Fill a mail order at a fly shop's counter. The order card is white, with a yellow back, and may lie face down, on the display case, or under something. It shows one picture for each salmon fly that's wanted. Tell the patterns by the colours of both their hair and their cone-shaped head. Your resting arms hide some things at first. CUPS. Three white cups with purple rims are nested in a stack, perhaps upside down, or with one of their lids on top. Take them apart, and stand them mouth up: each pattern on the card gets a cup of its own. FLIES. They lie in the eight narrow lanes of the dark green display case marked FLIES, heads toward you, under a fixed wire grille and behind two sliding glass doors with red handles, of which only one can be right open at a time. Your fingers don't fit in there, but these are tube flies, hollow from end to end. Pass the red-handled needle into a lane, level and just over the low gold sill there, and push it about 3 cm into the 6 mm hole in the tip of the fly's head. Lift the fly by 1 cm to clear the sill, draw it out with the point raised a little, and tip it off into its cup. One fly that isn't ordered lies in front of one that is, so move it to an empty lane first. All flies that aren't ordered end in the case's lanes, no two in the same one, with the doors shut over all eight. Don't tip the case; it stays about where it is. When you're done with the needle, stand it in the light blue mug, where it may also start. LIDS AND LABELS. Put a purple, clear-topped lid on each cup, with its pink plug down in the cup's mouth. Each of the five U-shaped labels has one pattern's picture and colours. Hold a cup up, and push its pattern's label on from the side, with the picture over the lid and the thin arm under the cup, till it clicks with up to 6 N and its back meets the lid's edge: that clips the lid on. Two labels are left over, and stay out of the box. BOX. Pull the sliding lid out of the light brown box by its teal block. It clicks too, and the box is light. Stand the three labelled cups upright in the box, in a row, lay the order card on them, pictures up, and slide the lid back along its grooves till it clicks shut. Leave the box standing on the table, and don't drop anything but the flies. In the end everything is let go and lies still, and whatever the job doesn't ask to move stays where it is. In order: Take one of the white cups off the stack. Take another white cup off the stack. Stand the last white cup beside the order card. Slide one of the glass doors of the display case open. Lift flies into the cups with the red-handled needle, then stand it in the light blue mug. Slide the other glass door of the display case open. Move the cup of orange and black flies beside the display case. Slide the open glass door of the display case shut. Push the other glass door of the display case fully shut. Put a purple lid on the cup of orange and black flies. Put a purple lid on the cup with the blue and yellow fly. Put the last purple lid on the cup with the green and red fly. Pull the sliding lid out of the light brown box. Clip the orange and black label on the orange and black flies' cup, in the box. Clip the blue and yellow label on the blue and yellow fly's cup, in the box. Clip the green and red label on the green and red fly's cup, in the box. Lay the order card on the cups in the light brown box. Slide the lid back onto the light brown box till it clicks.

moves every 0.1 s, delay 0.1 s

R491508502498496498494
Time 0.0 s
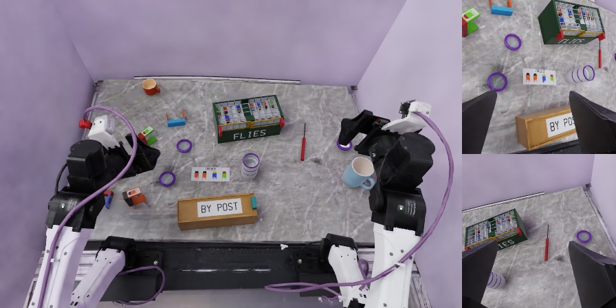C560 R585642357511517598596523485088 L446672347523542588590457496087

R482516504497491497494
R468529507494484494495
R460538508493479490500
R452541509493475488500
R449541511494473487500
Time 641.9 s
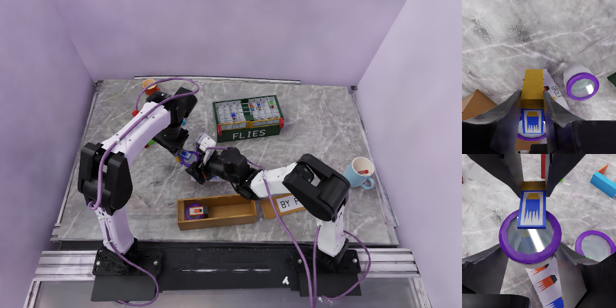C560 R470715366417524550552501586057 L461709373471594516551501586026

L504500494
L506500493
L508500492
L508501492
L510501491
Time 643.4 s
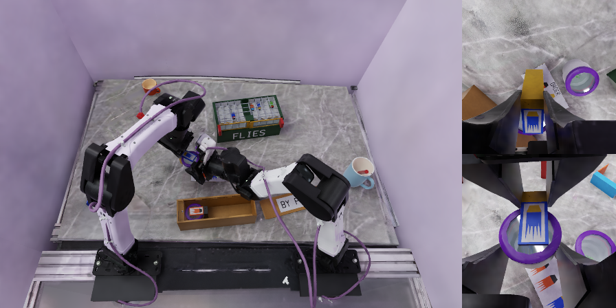C560 R470715366417524550552501586057 L464709372468593517549501587026

L505501495497501498490
L506501496498501498490
L506501497498501498490
L506501497498501498490
R500501500500501500529 L503501499498501498490
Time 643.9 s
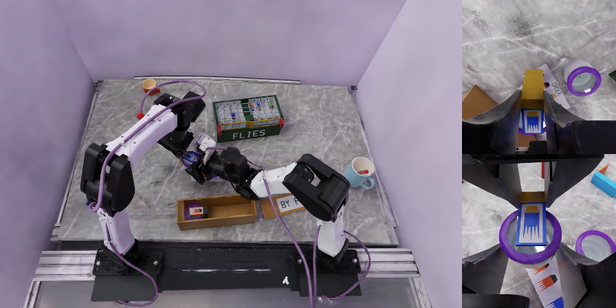C560 R470715366417524550552501586057 L464709371467593517549501587026

R500501500500501500529 L500501500
R500500500500501500528 L498501501
R502503501 L489500508
R502505501 L482499512502499503490
R502505500 L480499514502499504490
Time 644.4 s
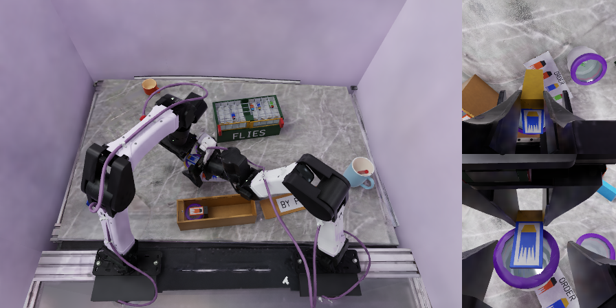C560 R469713366416522550552501586084 L467709369473595513551502586026

R502505499 L480499514503499504490
R502505499 L481499513503499504490
R502505499 L483499513503500504490
R501505499 L484499512503500504490
R501505499 L484499512503500504490
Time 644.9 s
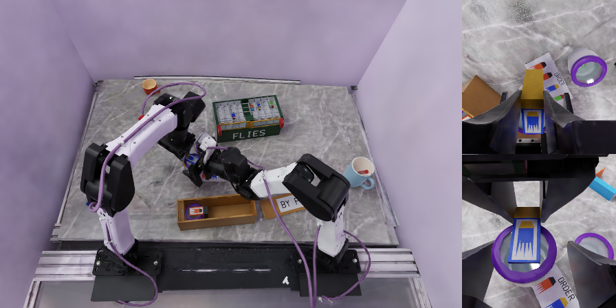C560 R470714367417522551553501585084 L466709369474596513550502586026

R501504499 L484499512503499504490
R501503499 L485499511503499504490
R500502499 L489499509503500504490
L494499507503501504490
L498499506502501502490
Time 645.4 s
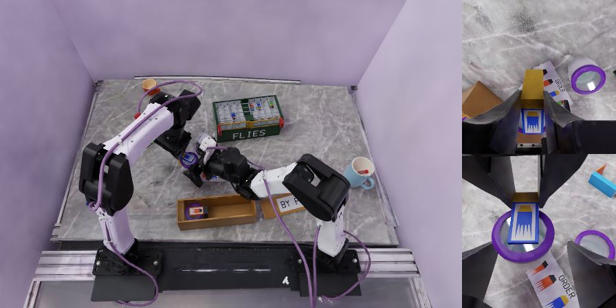C560 R470715366417524551553501585084 L462709371471595513550503587026

L500500504
L501500503
L502500502
L501500501
hold
